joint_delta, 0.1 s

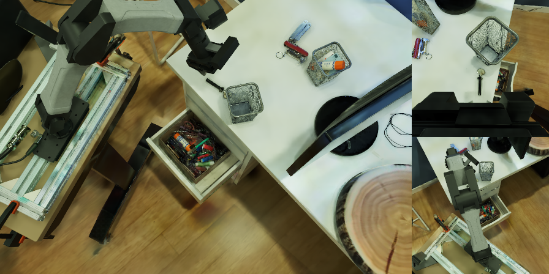R joints 55 128 95 -43 25 61, 291 356 88, 47 -5 -88, -15 -99 -2, 34. Camera 508 -100 1031, -12 26 -96, 90 43 0

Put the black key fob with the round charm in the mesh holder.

R594511392691769523499
